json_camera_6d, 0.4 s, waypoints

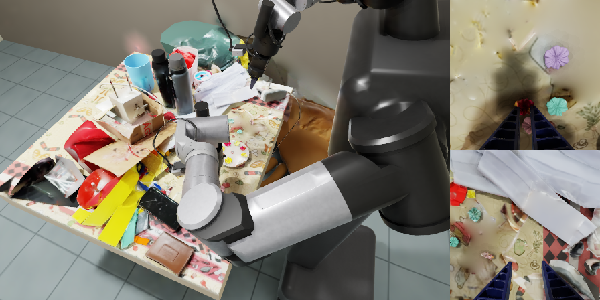R 105 -250 981, -24 52 82, 36 -74 57, 34. L -38 127 832, 1 62 79, 11 -78 61, 13. Camera 746, -1 -62 -79
{"right": {"position": [0.105, -0.250, 0.981], "rotation": [-0.902, -0.431, 0.008, 0.357, -0.738, 0.573], "gripper": 0.034}, "left": {"position": [-0.038, 0.127, 0.832], "rotation": [-0.994, -0.080, 0.072, 0.107, -0.783, 0.612], "gripper": 0.013}}

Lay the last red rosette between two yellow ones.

{"right": {"position": [0.105, -0.250, 0.981], "rotation": [-0.903, -0.429, 0.011, 0.357, -0.737, 0.574], "gripper": 0.034}, "left": {"position": [-0.038, 0.121, 0.825], "rotation": [-0.995, -0.073, 0.066, 0.098, -0.783, 0.614], "gripper": 0.005}}
